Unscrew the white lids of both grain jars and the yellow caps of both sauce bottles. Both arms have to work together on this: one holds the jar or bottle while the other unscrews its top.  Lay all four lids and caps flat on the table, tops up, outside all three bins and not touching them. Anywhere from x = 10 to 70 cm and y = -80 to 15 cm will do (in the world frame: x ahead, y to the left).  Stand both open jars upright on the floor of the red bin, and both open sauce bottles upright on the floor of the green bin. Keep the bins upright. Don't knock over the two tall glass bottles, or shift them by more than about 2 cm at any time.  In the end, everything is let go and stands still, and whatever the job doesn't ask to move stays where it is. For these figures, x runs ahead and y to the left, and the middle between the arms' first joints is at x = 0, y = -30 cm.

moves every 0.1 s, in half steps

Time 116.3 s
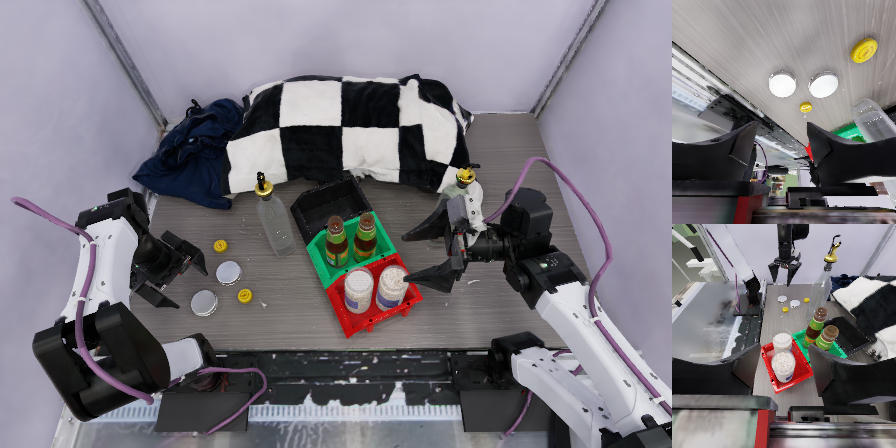C560 R525653319401511502502502600074 L416688318500600499553500585081

done
